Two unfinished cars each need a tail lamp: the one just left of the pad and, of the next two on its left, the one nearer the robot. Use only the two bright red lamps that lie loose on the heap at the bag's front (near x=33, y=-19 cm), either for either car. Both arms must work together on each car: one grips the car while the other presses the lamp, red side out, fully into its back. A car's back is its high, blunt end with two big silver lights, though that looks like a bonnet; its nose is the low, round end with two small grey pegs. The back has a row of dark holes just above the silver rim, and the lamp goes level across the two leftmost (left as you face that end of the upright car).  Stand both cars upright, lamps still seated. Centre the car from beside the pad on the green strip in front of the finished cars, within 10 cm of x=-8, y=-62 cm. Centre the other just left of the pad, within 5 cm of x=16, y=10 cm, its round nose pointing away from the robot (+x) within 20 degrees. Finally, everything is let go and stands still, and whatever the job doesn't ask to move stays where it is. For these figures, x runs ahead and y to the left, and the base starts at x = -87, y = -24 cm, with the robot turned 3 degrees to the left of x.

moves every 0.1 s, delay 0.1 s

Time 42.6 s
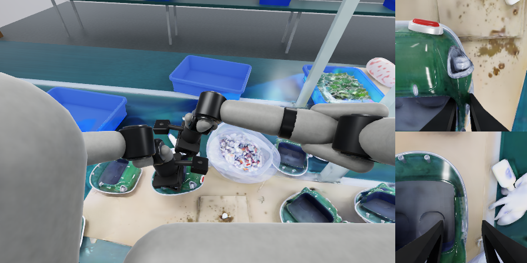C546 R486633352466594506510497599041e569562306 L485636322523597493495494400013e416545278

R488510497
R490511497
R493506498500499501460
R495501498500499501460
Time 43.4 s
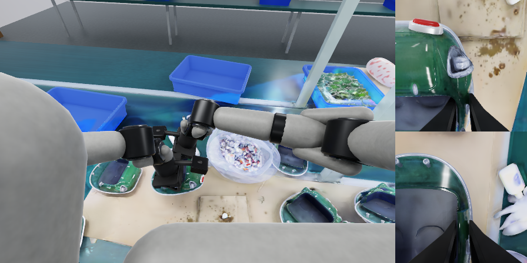C546 R483638351466594505508498600013e566564306 L485636323523597493495494400013e416545278

L500499499500500500526
L500499499500500500526
L499499500500500500521
R497498499
R498498499
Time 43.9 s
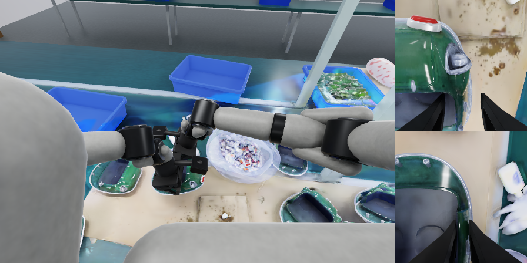C546 R483638352466594505508498600013e566564306 L485636323523597493495494400037e416545278

R498498499
hold
L498487501
L495475501
L487464499
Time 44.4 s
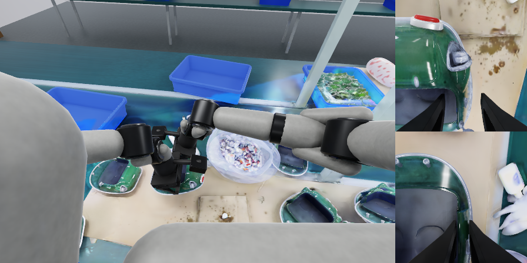C546 R483638352466594505508498600013e566564306 L484633323523597493495494400037e415542276

L479460496e494457480
R506494498501502504490 L467465491e493452469
R512489495501503508490 L459471488
R526486495501505511490 L450485485500498500500
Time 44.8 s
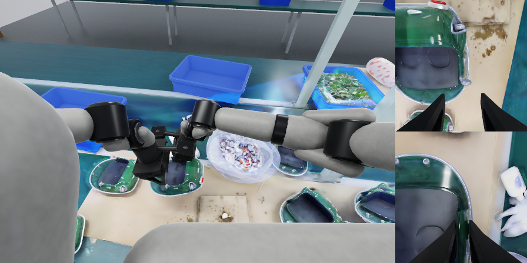C546 R482636350463593505507498600013e569564305 L474619322523597495495496400037e413527267

R534484496502506512490 L447496483499496499500
R541486488502506511490 L445504486500496498500
R544488482501506510490 L443509489501495498500
R552494475500505506490 L444511489501495498500
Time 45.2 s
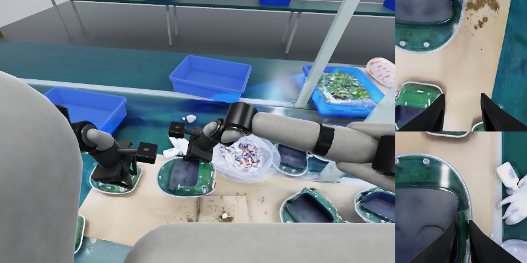C546 R495629343446584510513497599013e590564294 L451618317526597497498498400037e412516252

R557497472500505503490 L446511489500496498500
R559499467500505501490 L447510490500496498500
R560501464499504500490 L447510490501495497500
R560502462499504499490 L447509492502495497500
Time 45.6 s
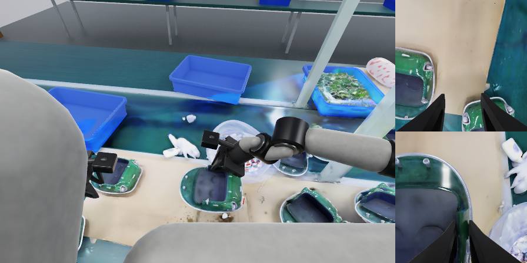C546 R516627331444581513517496598013e608554279 L430622313530595500503499400037e412513248

R561502462499504499490 L447510492501496498500
R560501461499504499490 L449510492501496498500
R561501462500504498490 L450510492502496497500
R560502461500503498490 L451511492502496497500
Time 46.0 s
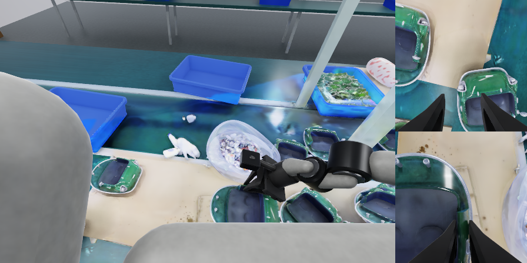C546 R535627316443581514521498598013e617538263 L410625310532595504509501400037e412515250

R559502461500502498490 L452512493501497497500
R558503459 L457513494501497496500
R558504458 L461515493501497496500
R559505457499502498490 L476522492499498497500
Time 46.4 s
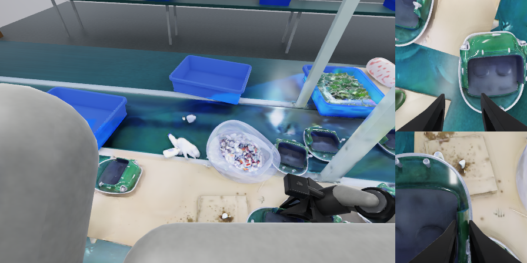C546 R556627300443581515521497598013e617519250 L388628309534593510514505401037e409522255

R558503457 L488527495
R556502457e490481483 L504530499499501497500
R555503457e493488487 L511531501
R554501463 L512527500
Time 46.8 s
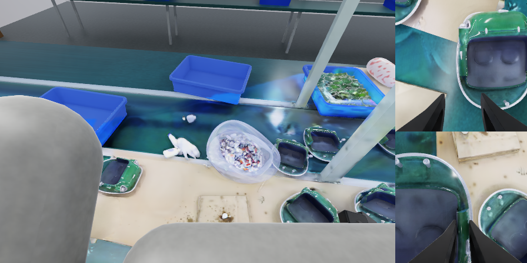C546 R578630280444582513523500597013e613510244 L383638307536593510516504401037e408532260

R553499467503501499490 L510521503
R552502462 L504511502
R551504461 L501505500
R547503470 L500501500
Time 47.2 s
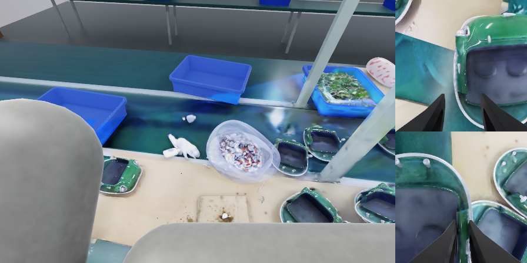C546 R599630266445582515523497597013e613511244 L387644308537592509515504401037e408537261

R543504475
R541504480
R540504484
R532503486
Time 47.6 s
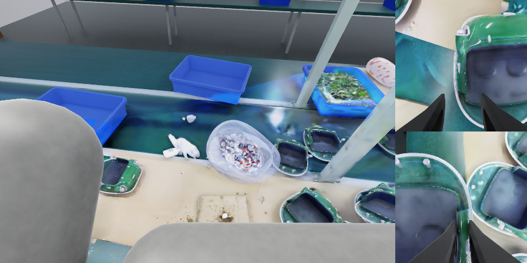C546 R617632256445582515523498597013e616518248 L387644308537592509515504401037e408537261

R526503488
R513500494
R505499499
R500497501
